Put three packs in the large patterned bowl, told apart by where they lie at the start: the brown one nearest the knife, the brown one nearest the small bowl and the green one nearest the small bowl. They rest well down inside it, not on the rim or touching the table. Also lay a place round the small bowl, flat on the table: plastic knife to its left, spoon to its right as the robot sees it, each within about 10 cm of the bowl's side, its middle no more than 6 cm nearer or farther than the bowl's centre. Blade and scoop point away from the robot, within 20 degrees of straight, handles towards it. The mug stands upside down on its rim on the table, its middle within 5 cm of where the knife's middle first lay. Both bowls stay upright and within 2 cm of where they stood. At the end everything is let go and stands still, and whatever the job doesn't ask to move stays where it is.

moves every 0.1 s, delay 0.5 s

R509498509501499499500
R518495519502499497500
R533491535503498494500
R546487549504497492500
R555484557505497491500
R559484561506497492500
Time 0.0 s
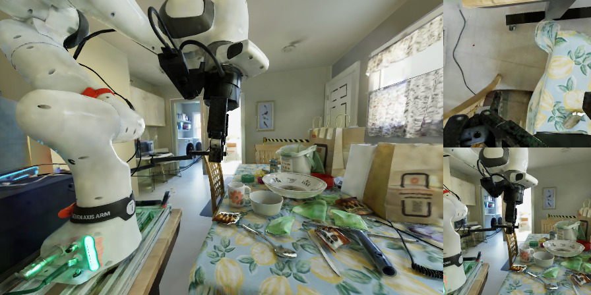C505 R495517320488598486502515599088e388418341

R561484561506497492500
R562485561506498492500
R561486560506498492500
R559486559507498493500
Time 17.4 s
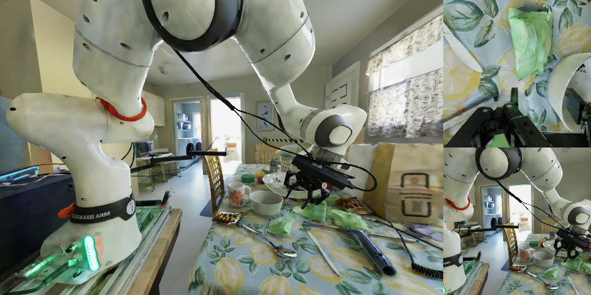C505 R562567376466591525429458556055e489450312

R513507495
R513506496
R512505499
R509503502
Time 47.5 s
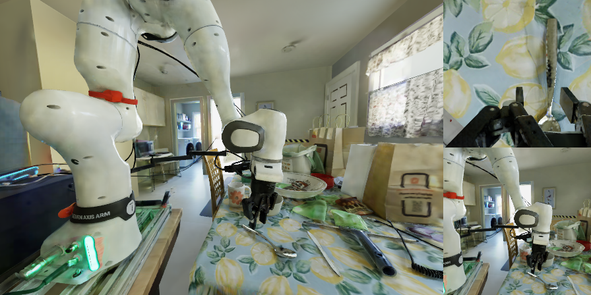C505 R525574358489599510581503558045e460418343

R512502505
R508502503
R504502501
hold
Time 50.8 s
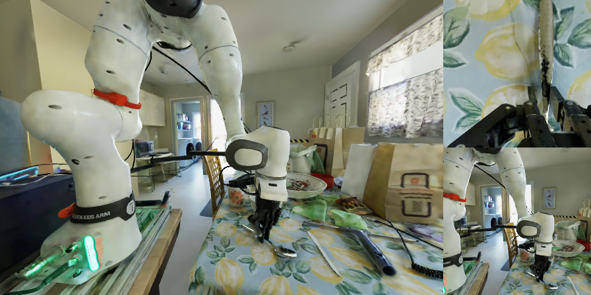C505 R529586358492599510582501557016e472426343

R499502500
R499502499
R499502499
R499502499
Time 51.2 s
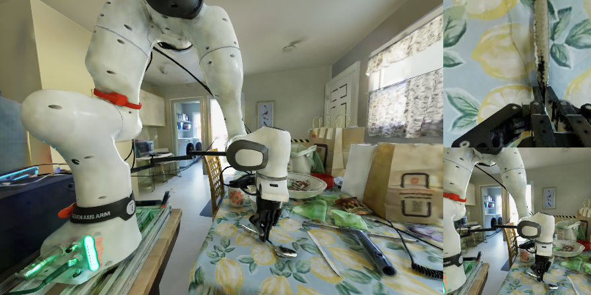C505 R530586359492599511582500557011e472426343

R499502499
R499502499
R499502499
R499502499
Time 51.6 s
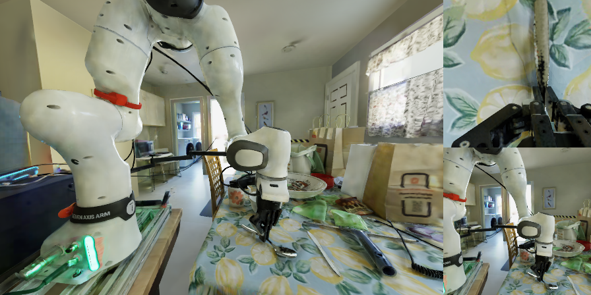C505 R530586359492599511582500557011e472426343

R499502499
R499502499
R499502499
R499502499
R499502499
R499502499
R499502499
R499502499
R500493500
R500484500
R501481501499494501490
R502477502499487501490
R503474504499480501490
R504473506499475501490
R504475506499475501490
R504478505498476501490
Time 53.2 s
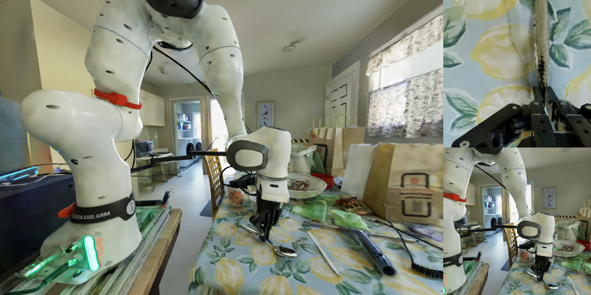C505 R530586359492599512582499558010e472426343

R505480504498472501490
R506482504498467502490
R508484506498463502490
R511486507498461501490
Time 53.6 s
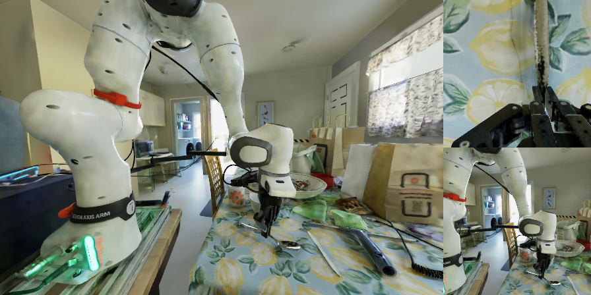C505 R532583361491599511570498571010e471425343

R511489506497462501490
R510492504497463501490
R508493501497469502490
R506494499497475502490
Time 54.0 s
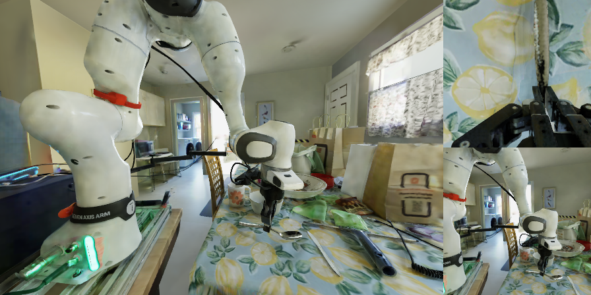C505 R534581364489599508547498588010e471425343

R506498498497484502490
R507502498497490501490
R505505496497495501490
R504506495496497501490
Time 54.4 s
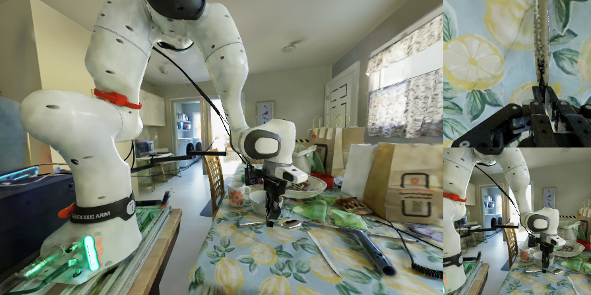C505 R537580368488599504511497599010e473426344

R504505495496498501490
R504504494497498500490
R505500494497499499490
R505496494497499499490
